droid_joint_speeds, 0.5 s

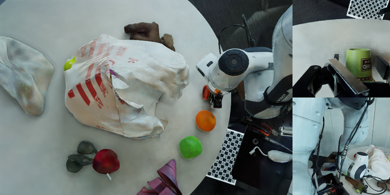R joints 8 26 1 -156 -17 177 5, 334 76 20, -9 -1 -100, -34 94 2, 64. Camera 472 361 1045, 7 -16 -98, -91 -41 0

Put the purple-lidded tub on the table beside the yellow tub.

[-0.22, -0.32, 0.22, -0.10, 0.05, -0.23, -0.05, 0.27]
